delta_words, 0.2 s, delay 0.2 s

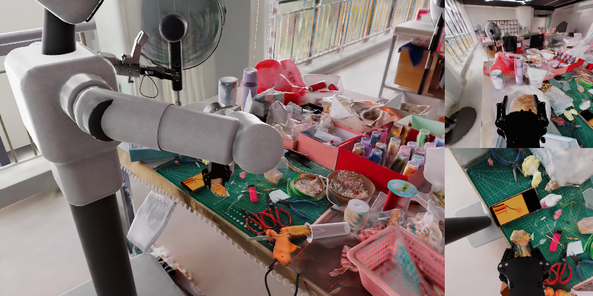R -24 652 863, -6 98 21, 97 0 26, 36. L -197 449 1326, 90 26 35, 36 2 -93, 70. Camera 713, 0 51 86, 100 0 0

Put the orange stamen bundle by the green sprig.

R left 4 down 21 near 5 ccw 1 close 36
